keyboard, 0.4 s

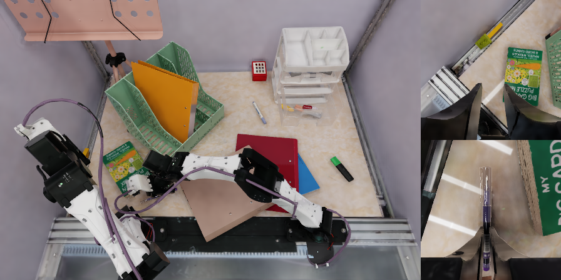R -223 919 302, -57 79 -21, -36 -1 93, 10. L -424 650 313, -57 58 59, 72 0 70, 30. Camera 937, -4 87 50, 100 4 0

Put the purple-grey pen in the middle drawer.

R> d11 r63 w12 i2 e5 j1 x10 L> x1
